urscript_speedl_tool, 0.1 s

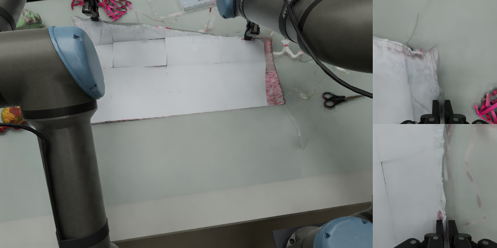R 204 815 753, -8 100 0, 7 0 100, 9. L -294 772 794, -9 100 0, 7 0 100, 9. Camera 856, 0 89 46, 100 0 0

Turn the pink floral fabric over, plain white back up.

speedl(in_tool([0.000, 0.015, 0.018, -0.01, -0.05, 0.04]), a=5) # right
rq_move(255) # right
speedl(in_tool([0.004, 0.022, 0.032, -0.02, -0.06, 0.04]), a=5) # left
rq_move(254) # left
